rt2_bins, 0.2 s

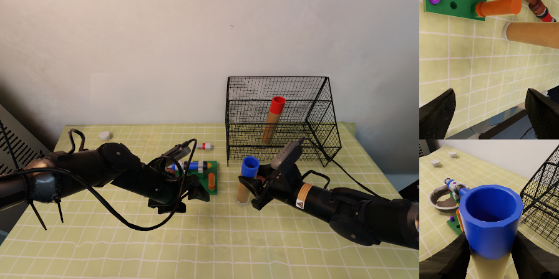R 275 -71 144, 64 65 -42, 72 -70 0, 40. L 209 73 126, 3 -60 -80, 9 -80 60, 70. Camera 20 22 548, 69 2 -73, 1 -100 -2

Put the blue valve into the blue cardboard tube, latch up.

0 128 124 142 114 102 136 255 145 132 130 139 98 83 96
